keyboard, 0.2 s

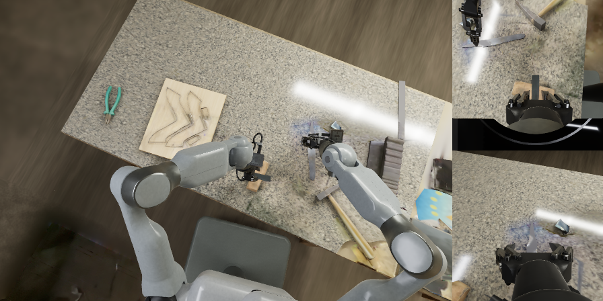R 351 1317 382, -2 88 47, 100 4 -4, 89. L 122 1314 235, 34 94 -7, -22 0 -98, 33. Camera 1372, 0 97 24, 100 0 0

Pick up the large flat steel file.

R> f4 s3 k1 e1 l1
